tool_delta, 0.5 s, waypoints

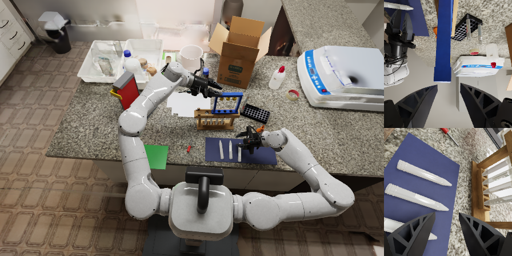R 278 1011 563, -60 72 34, -13 -52 85, 35. L 155 771 718, 91 42 0, -2 3 100, 44. Camera 1079, 1 84 54, 100 -1 0

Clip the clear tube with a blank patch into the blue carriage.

R506474489543496448499 L501500500500500500501
